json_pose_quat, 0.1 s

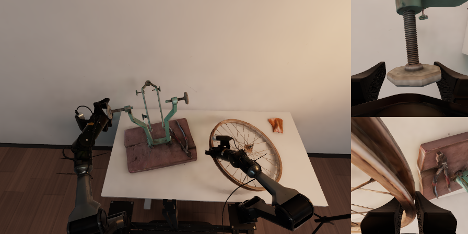R 287 -183 140, 53 26 -80, -2 95 30, 16. L 426 302 404, 94 -19 -29, -28 6 -96, 74. Camera -93 33 1041, 57 -4 -82, -9 -100 -2
{"right": {"position": [0.287, -0.183, 0.140], "rotation": [0.275, 0.034, 0.949, 0.148], "gripper": 0.016}, "left": {"position": [0.426, 0.302, 0.404], "rotation": [0.376, -0.507, 0.622, -0.463], "gripper": 0.074}}

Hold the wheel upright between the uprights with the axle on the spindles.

{"right": {"position": [0.293, -0.179, 0.208], "rotation": [0.305, 0.071, 0.925, 0.217], "gripper": 0.000}, "left": {"position": [0.435, 0.306, 0.411], "rotation": [0.396, -0.499, 0.602, -0.480], "gripper": 0.073}}
